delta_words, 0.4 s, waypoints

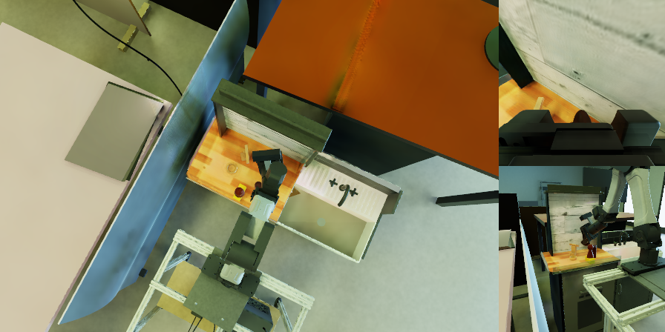R 84 1224 225, 4 55 83, 98 -17 6, 36. Camera 1287, 0 99 16, 100 0 0

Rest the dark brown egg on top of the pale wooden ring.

R left 102 up 66 near 23 tipnear 1 cw 33 tipleft 4 close 36
